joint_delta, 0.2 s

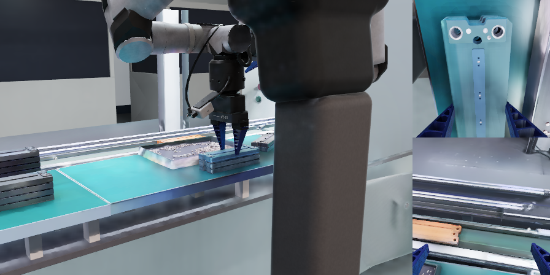R joints -10 -7 -7 -139 -15 86 -93, 436 -221 230, 81 12 -58, 15 -99 0, 103. L joints -58 31 -78 -116 50 87 -99, 198 15 44, 0 -1 -100, 100 1 0, 53. Camera -598 707 298, 77 -60 -21, -61 -79 0

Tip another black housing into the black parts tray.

L501501500499500498501488
